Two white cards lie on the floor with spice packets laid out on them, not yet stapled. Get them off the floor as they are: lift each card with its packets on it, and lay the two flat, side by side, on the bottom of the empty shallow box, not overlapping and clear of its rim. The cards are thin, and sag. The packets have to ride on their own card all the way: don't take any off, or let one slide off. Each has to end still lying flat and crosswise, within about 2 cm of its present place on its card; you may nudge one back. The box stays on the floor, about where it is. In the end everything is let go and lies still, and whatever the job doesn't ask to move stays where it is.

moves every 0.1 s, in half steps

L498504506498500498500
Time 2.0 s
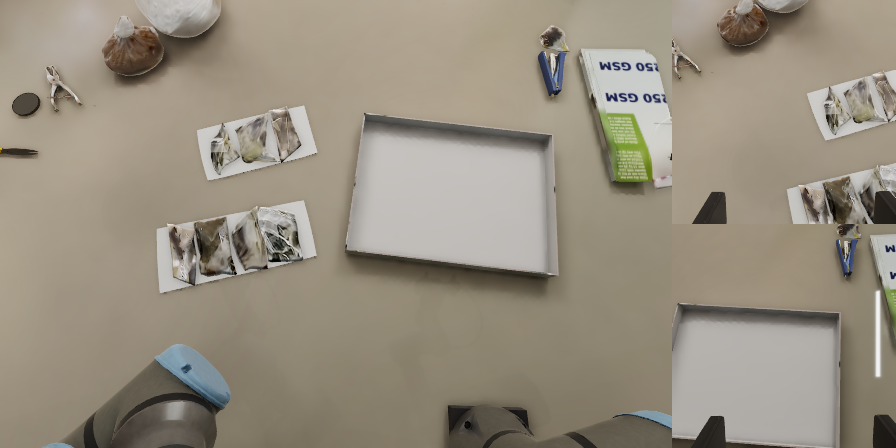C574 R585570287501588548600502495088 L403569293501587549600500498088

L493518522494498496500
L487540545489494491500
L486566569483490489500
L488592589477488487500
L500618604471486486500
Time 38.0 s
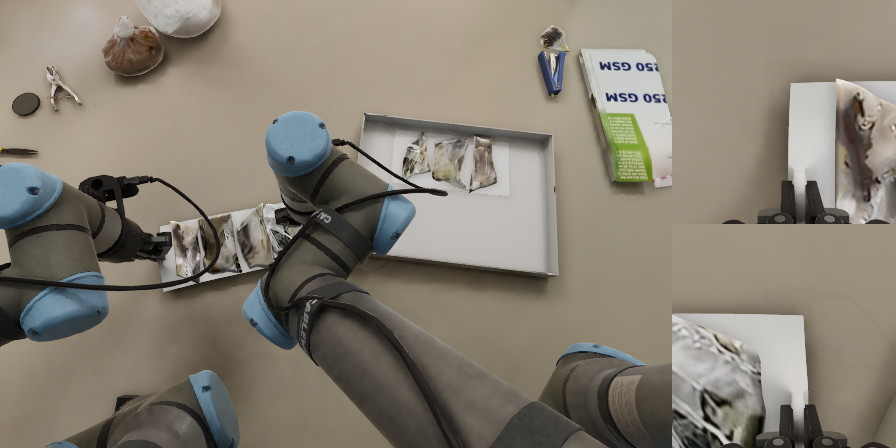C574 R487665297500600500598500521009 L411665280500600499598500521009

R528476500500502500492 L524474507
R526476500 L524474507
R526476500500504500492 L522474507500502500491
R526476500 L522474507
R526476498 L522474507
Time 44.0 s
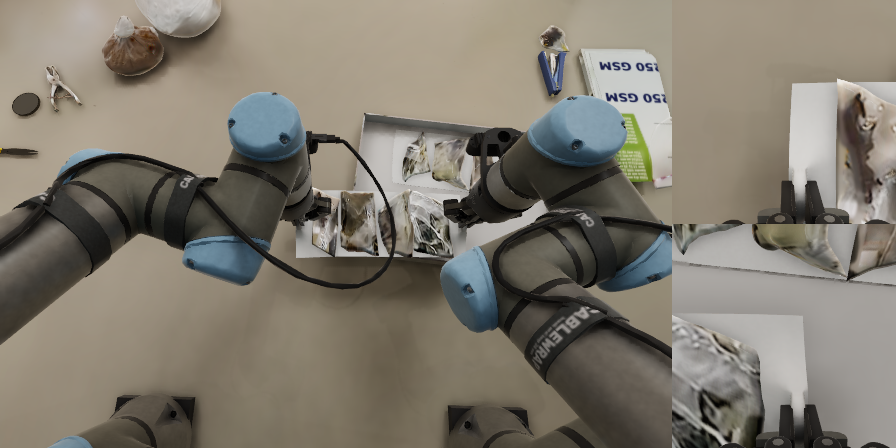C574 R560655294500600500600500499009 L481655295500600500600500499009

R536500498 L532500506
R534500498 L532500506500504502491
R534500498500502500492 L532502506
R534500498 L530502506
R534500498500504500492 L532500506500502500491
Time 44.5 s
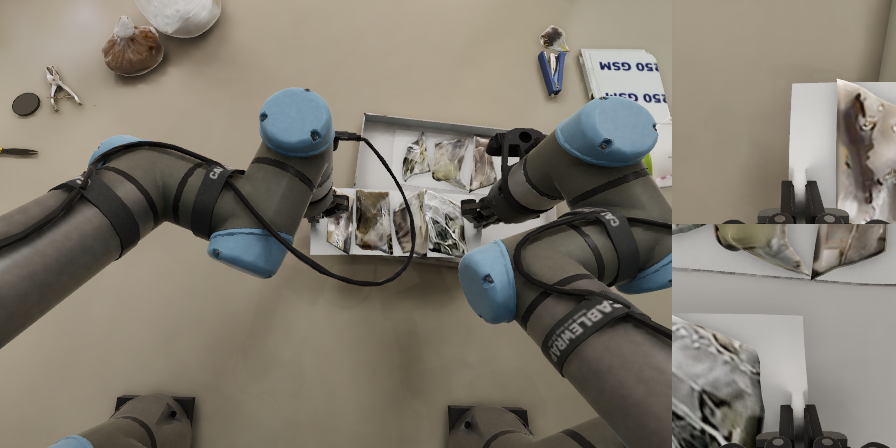C574 R567655294500600500600500497009 L488655297500600500600500496009

R534500498 L532500506
R534500496500504500492 L532500506498504500491
R534500496 L532502506
R534500496500504500492 L532500506500504500491
R534500498 L532502506
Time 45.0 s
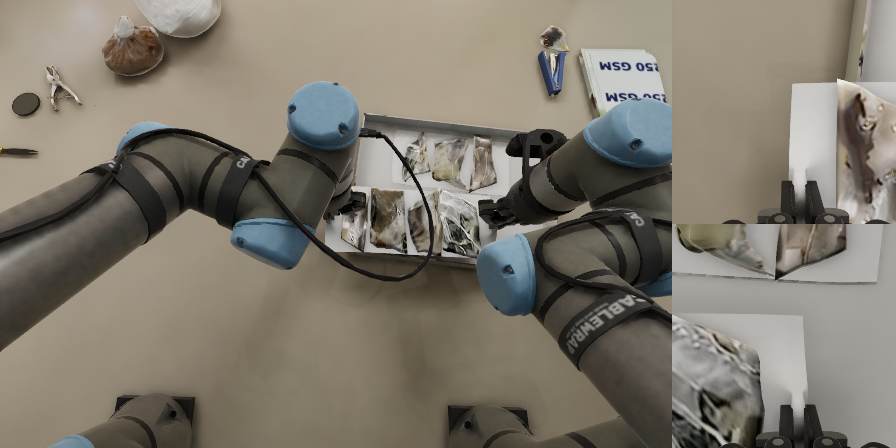C574 R575655294500600500600500494009 L496655298500600500600500494009

R534500498500504500492 L532500506500504500491
R534500500 L532500506
R534500500500504500492 L532500506
R534500500 L532502506500502502491
R534500498500504498492 L532502506
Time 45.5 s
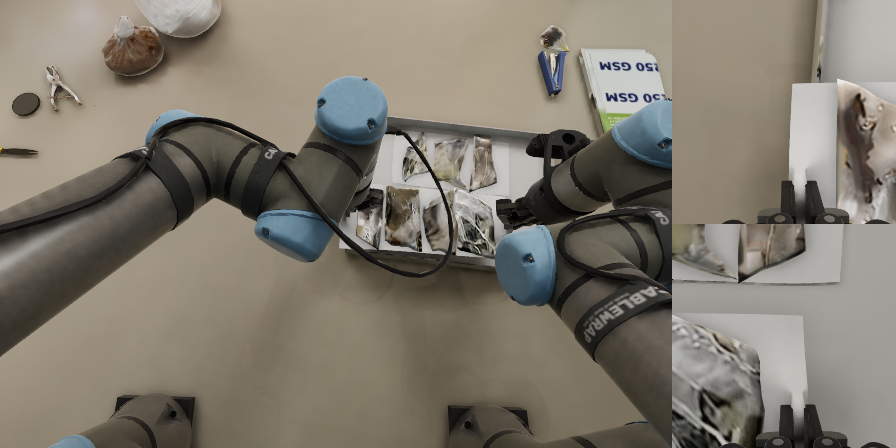C574 R582655293499600500600501492009 L503655300500600500600500492009

R532500498 L530502506500504502491
R534500498500504500492 L530500506
R534500500 L530500506500504500491
R534500500 L532500506
R534502500500502498492 L530502506500504500491
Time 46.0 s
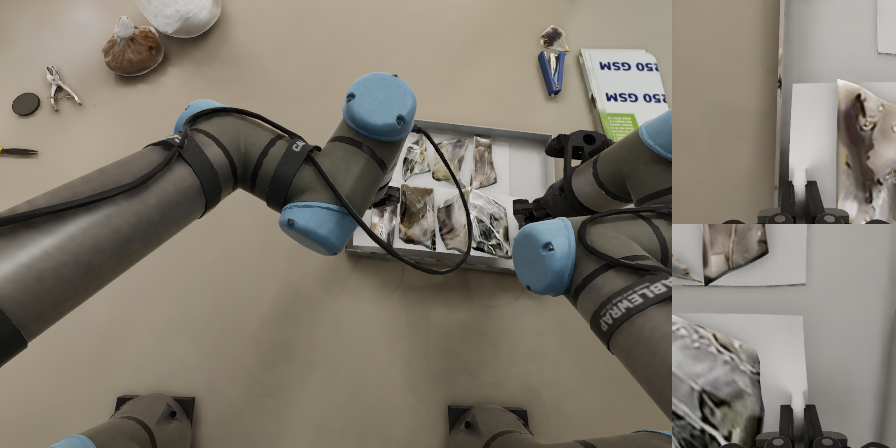C574 R589655293499600500599501490009 L511655301500600500599500489009

R534502498 L532502506
R532506498500504498492 L530508506
R532508500 L530512506498502502491
R526516500 L524518503
R522520499500502500492 L520520503500504500491
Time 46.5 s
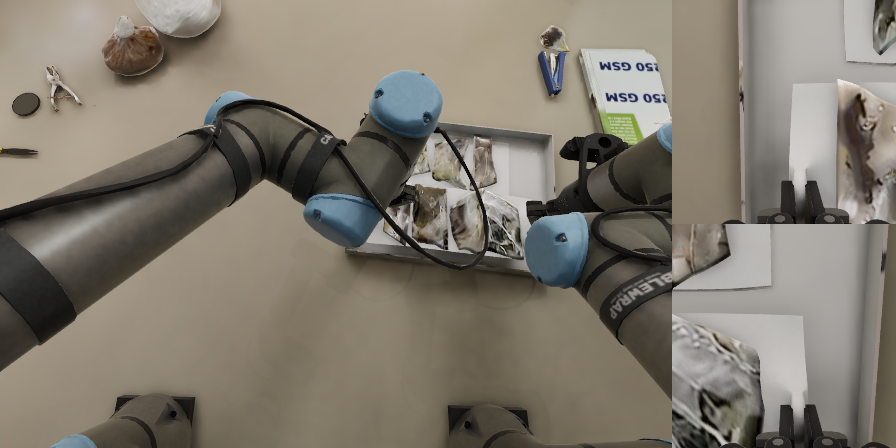C574 R595657293500600500599500488009 L517657303500600499599500488009

R514516501 L510518501
R510518501 L508518500
R506518500 L504520498
R506522498 L504524498
R506520498 L502522498
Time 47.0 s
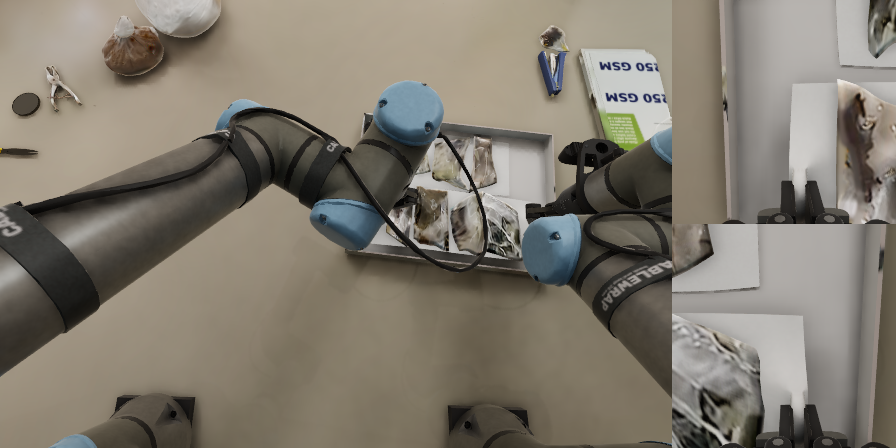C574 R597661293500600500599500487009 L519661303500600500599500487009

R506518498 L502520498
R506516500 L502518498
R504514500 L500516498
R502514500 L500516498
R502512498 L498514498
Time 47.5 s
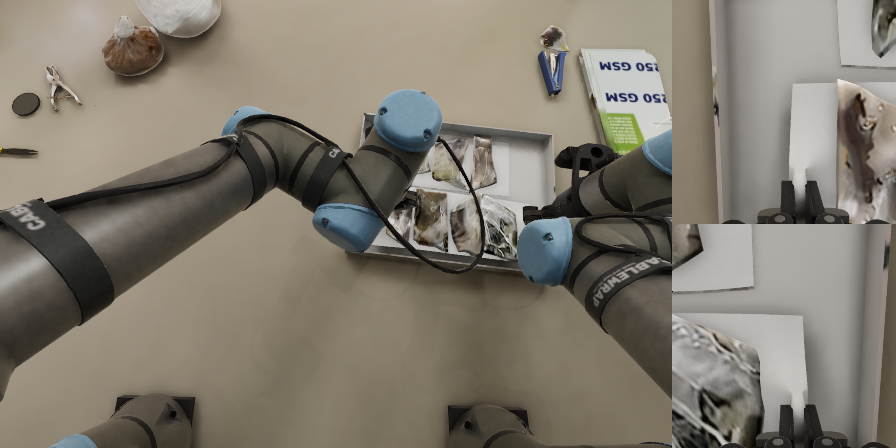C574 R597665293500600500599500487009 L519664303500600500599500487009

R502512498 L500514498
R502510498 L498512496
R502510500 L500512498
R502508500 L498510498
R502508500 L500510498
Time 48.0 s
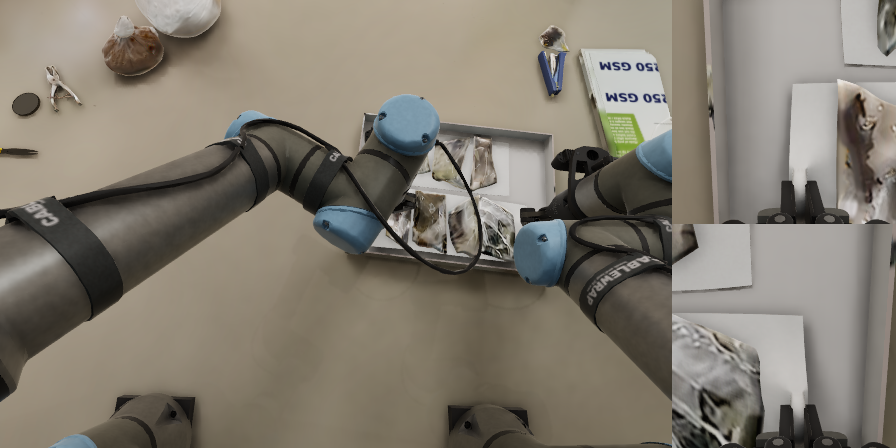C574 R597667293500600500599500487009 L519666303500600500599500487009

R502506500 L500508498
R502506500 L500508498
R500506500 L500508498
R500508498 L500508498
R500506498 L500508498
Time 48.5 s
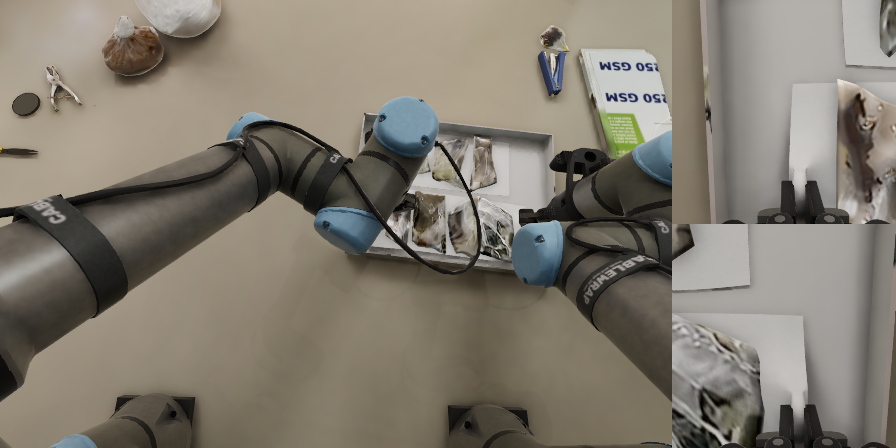C574 R597668293500600500599500487009 L519667303500600500599500487009

R500506500 L498508496
R500506500 L498508496
R500508500 L498508496
R500506500 L500508498
R500506500 L500510498
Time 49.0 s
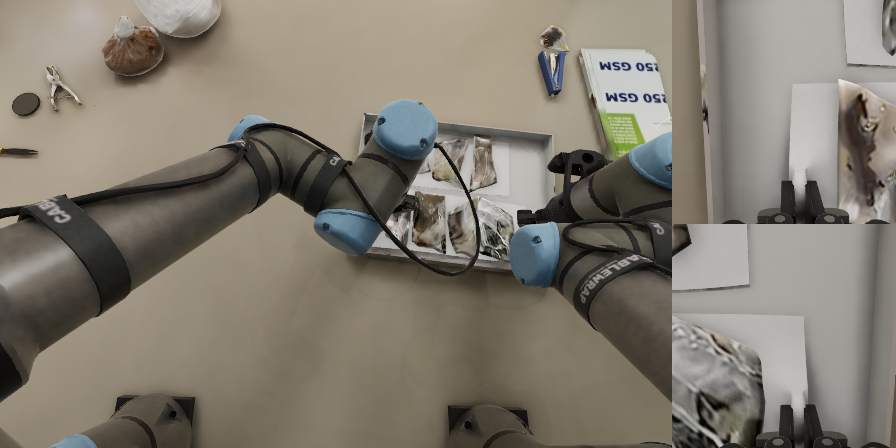C574 R597669293500600500599500487009 L519668303500600500599500487009

R500504500 L500508498
L500504498
hold
hold
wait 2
R502500500500502500514 L498502498500500500514
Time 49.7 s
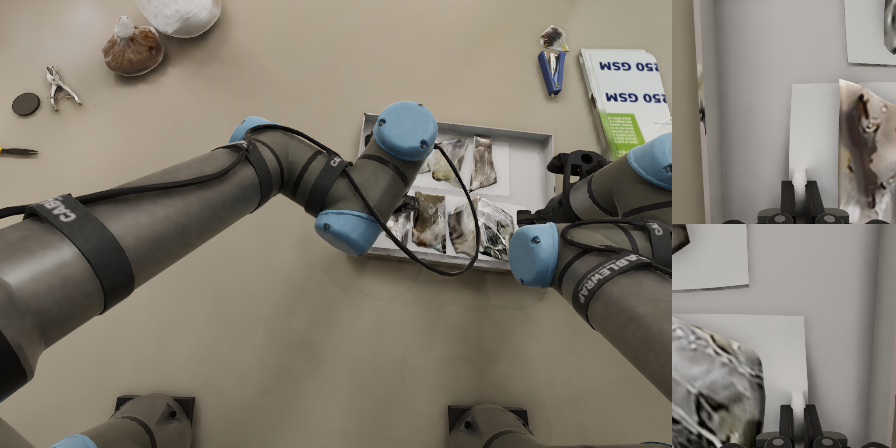C574 R597670293500600500599500487009 L519669303500600500599500487009

R502500500500502500508 L498502498500500500508
R500500500500500500508 L500500500500500500508
L502498502
hold
hold
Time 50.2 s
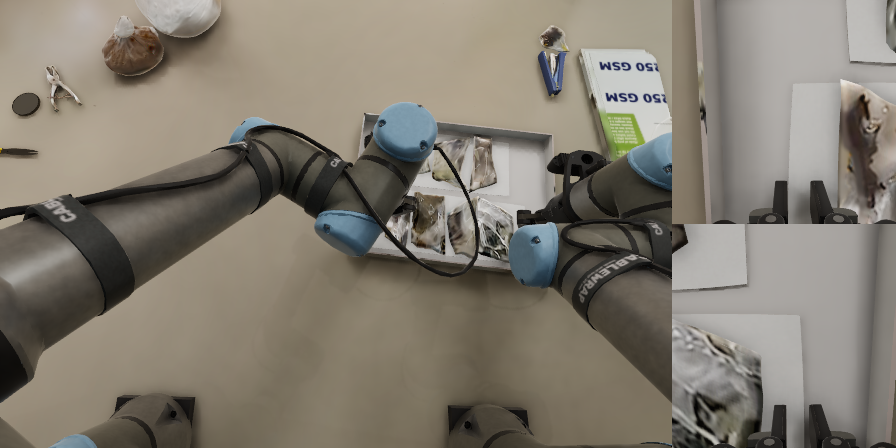C574 R598670293500600500599500487017 L519669303500600500599500487017

hold
hold
hold
hold
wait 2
R500488500 L500488500
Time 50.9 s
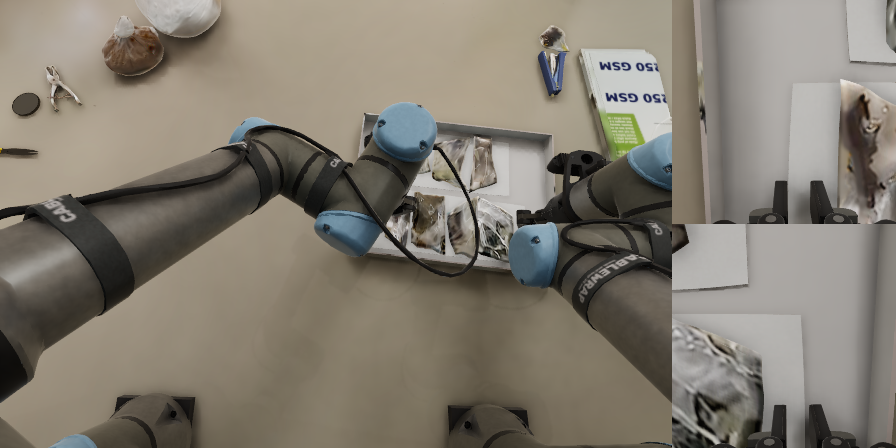C574 R597670293500600500599500487017 L519669303500600500599500487017

R500476500 L500476500
R500466500 L500464500
R500466502 L502462502
R500466502 L502462502
R500466502 L502464502
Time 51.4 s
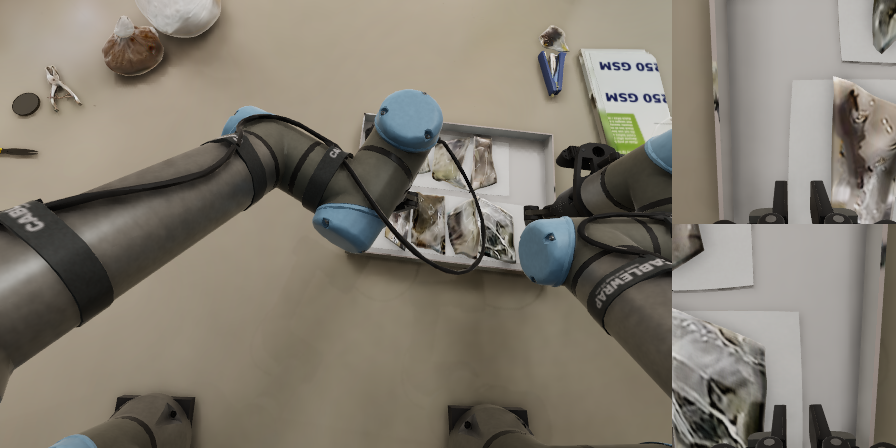C574 R597663293500600500599500487017 L519663303500600500599500487017

R500466500 L502464502
R500468498502500500540 L500464498500500500540
R500468494502500500540 L500464494500500500540
R498468492500500500540 L500464492500500500540
R499468490500500500540 L500464492500500500540
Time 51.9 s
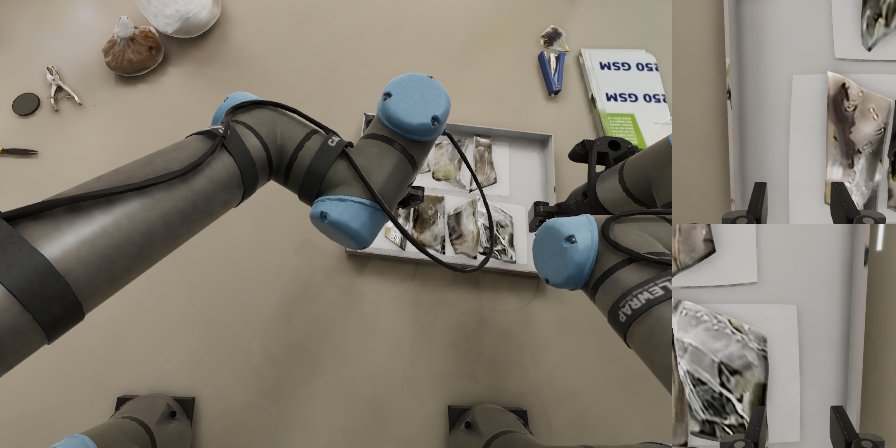C574 R597656292500600500599500487042 L519656302500600499599500487042

R498468492500500500540 L503464490500500500540
R499468490500500500534 L501464490500500500534
R499468490500500500522 L503466490502500500522
R499468490500500500511 L501466490502500500510
R500480494 L502478492
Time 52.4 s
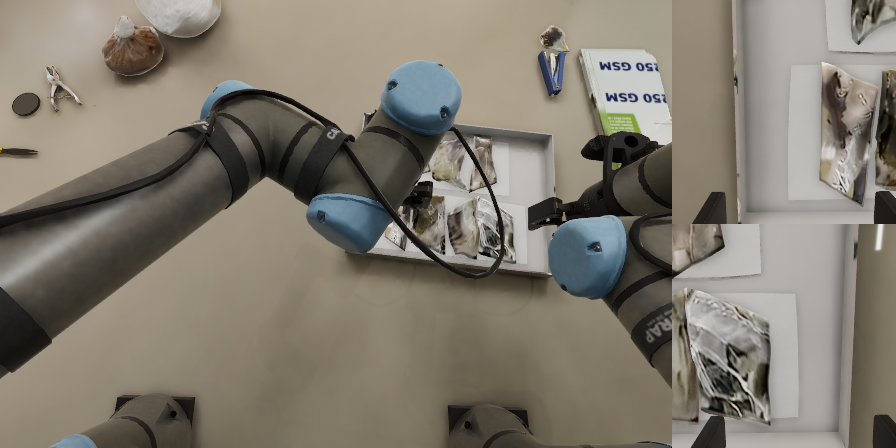C574 R597649289500600500599500487088 L519649299500600500599500487088

R500490498 L500488496
L502496500
L502496502
L502496500
hold
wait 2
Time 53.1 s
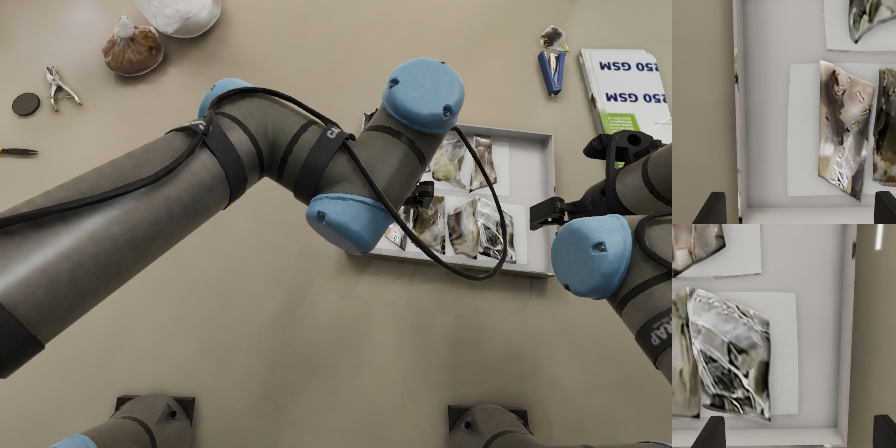C574 R597648289500600500599500487088 L519648299500600500599500487088

hold
hold
hold
hold
hold
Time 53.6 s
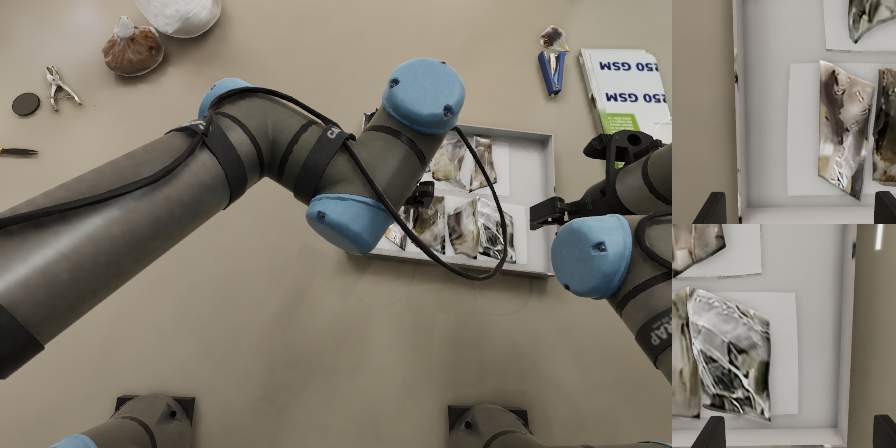C574 R597648289500600500599500487088 L519648299500600500599500487088

hold
hold
hold
hold
hold
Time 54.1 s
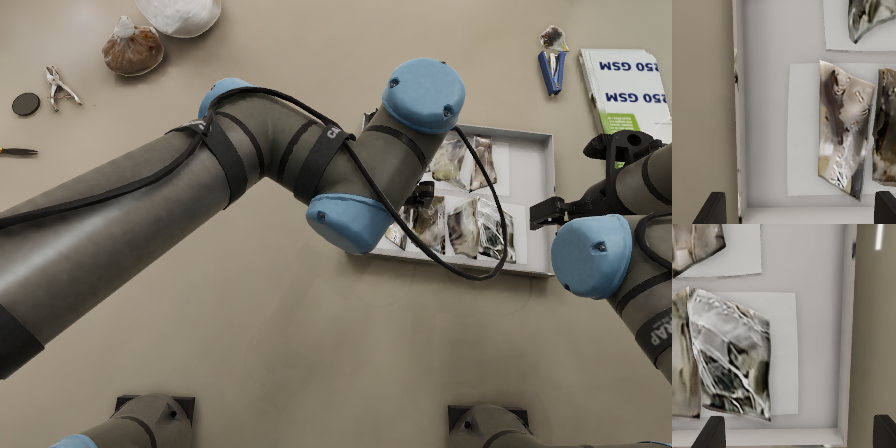C574 R597648289500600500599500487088 L519648299500600500599500487088

done
